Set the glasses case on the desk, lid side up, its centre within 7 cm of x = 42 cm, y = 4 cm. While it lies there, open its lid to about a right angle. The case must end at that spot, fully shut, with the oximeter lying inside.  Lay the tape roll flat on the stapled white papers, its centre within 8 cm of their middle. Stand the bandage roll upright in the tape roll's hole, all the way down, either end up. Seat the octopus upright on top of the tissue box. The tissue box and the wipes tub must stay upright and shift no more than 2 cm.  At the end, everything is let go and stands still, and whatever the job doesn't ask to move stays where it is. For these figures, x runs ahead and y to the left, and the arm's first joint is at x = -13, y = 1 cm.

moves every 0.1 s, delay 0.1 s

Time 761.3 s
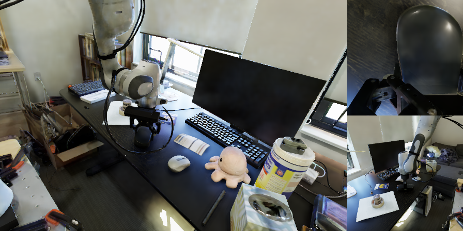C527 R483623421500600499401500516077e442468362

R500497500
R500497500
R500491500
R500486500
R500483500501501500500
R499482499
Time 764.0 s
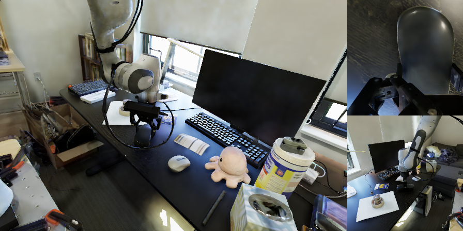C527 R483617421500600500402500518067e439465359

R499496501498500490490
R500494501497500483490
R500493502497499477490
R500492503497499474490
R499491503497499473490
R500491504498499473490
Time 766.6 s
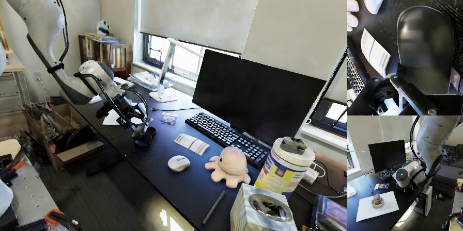C527 R480610422571569488432572512067e380480379

R498499498
R498499498
R498499498
R498499498
R498499498
R498499498
R498499498500500501516
R497498498500500501516
R497498498500500501516
R497498498500500500510
R498499498
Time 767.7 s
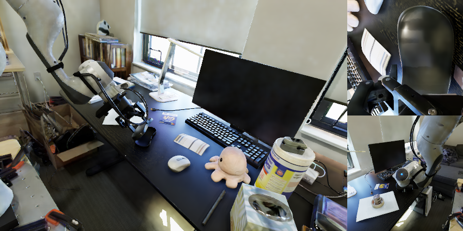C527 R480610422571569488432572512083e380479378

hold
R496497500501500505500
R492494501502500510500
R491488502503500521500
R491483502505499531500
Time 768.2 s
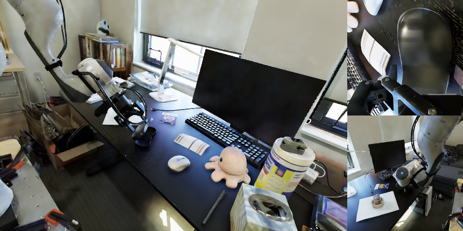C527 R478609422569571488430570513083e383476376

R499481500506500539500
R503480502507499533500
R508478502508499532500
R504482502507498524500
R502487501506498527460
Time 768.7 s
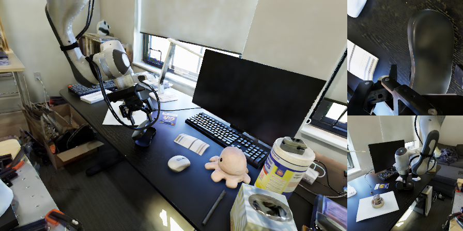C527 R481603421539592492410540517083e409459365

R500493501504498521460
R505491500505498528460
R512493501506498533460
R517494503508499540460
R523503505510499542460
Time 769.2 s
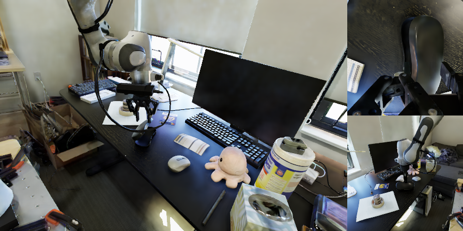C527 R482598419506600497402506519043e426455354

R524513508511499543462
R523526512511499543472
R522537515511499544482
R521541518511500540493
R521542520511501537500
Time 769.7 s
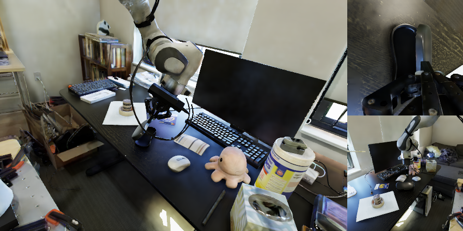C527 R488597414455589505412455517000e445463351

R512542522509501527500
R502541523508501519500
R492539523506501511500
R485535522505501507500
R484531520505502504500
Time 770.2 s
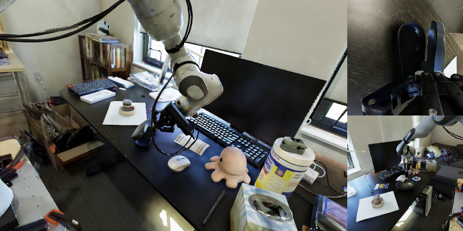C527 R489608416432573508428432514000e462481354

R486529517505502503500
R493525514504503501500
R499522511504503500500
R499517511504503500540
R497512511504503500540
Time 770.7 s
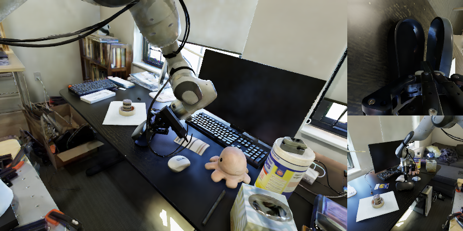C527 R484611418430571508430430513001e462483356

R493510512504504500540
R490508511504504499540
R488507510504504499540
R487506509503504499536
R490507507503504499526
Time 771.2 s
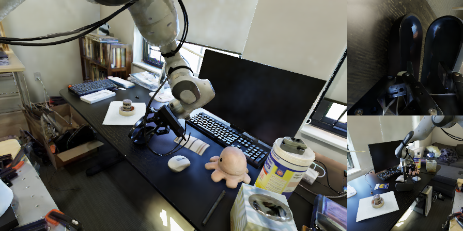C527 R481610420429570508431429512047e462483356

R494509506503504499516
R497510505503504499506
R499511505503504499500
R500512506503504499500
R500512506503504499500
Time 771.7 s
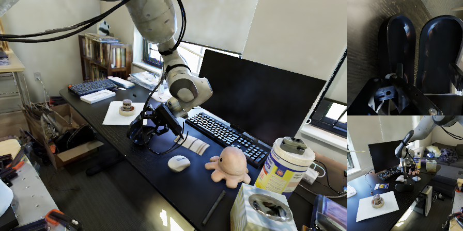C527 R479610420429570508431429512068e461481356

R500511505503503499500
R500508503502502500500
R500506502
R501503502
R502502502
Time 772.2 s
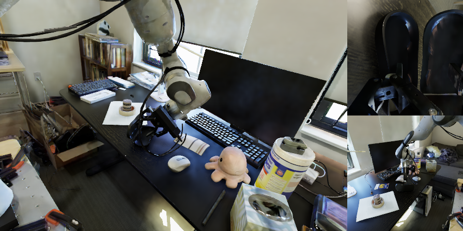C527 R479612421431571512430430513068e461481356

R502501501
R502501501
R502501501
R502501502
R502500502
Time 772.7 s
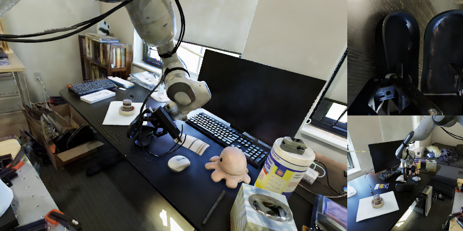C527 R479612421430571512431429513068e461482356

R502500502
hold
hold
hold
hold
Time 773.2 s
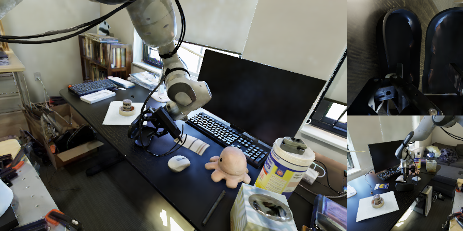C527 R479613422430571513430429513068e461482356

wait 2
R507491497500500500492
R515482496500500500492
R524460494499500497494
R531440491498500495500
R539425483495501488500
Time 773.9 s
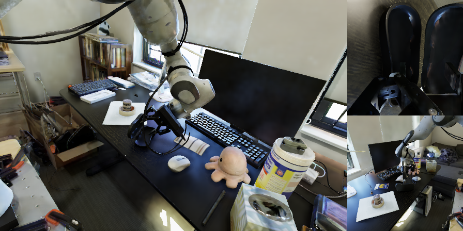C527 R484608423431571514430430512060e461481354

R545416476493503483500
R558429465492504481500
R566446455492504480500
R573464447492504481500
R578475446492504482500
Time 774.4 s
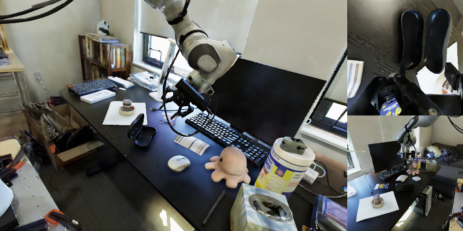C527 R506584415448585512417447516060e456468348

R584480449493505481528
R587480454493505480528
R589479457494504480526
R590479458494504480516
R592485459494504479506
